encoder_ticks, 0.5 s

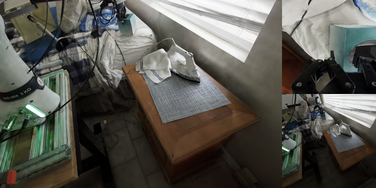R joints 46 63 2 -63 -2 140 89, 565 606 421, 17 18 -97, 63 74 25, 42. Camera 280 -503 815, 18 65 -74, 91 -39 -12
2569,2763,2067,1336,2022,3636,3065,42

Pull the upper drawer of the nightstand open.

2547,2628,2077,1206,2026,3603,3024,49
